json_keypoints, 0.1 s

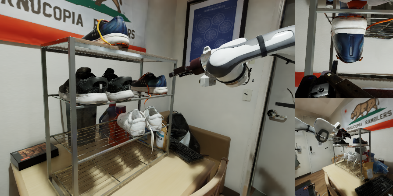R 579 -205 538, 93 -9 -37, 8 100 -3, 87. Camera 191 497 541, 62 -77 -16, -77 -63 6
{"arm": {"points": [467.8, -195.0, 582.1, 574.6, -258.4, 539.4, 583.0, -152.0, 536.0]}}

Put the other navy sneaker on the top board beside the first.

{"arm": {"points": [463.6, -208.0, 581.9, 571.6, -271.5, 542.5, 581.0, -165.1, 541.6]}}
